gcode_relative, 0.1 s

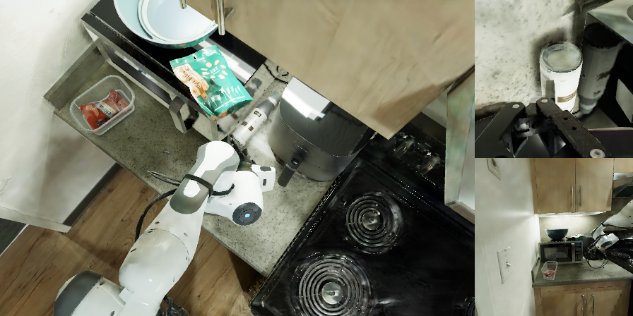R 707 -348 91, 69 12 -71, 46 69 56, 60. Camera 336 -369 1373, 25 1 -97, 7 -100 0

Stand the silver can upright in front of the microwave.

G91 G1 X-0.1 Y-0.1 Z0.7 A-0.1 B-0.2 C0.0 S58.8
